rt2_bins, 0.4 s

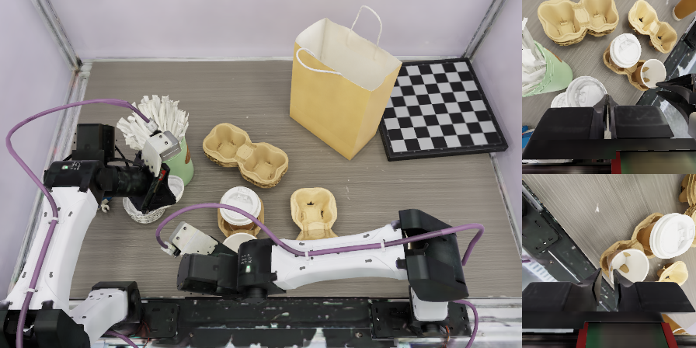R 80 101 106, 47 37 -80, 81 -55 21, 23. L 212 210 171, 33 -66 -67, -78 -59 20, 2. Camera -176 23 951, 49 0 -87, 0 -100 -1

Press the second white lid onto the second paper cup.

0 128 127 143 126 127 128 183 127 119 134 121 142 134 253
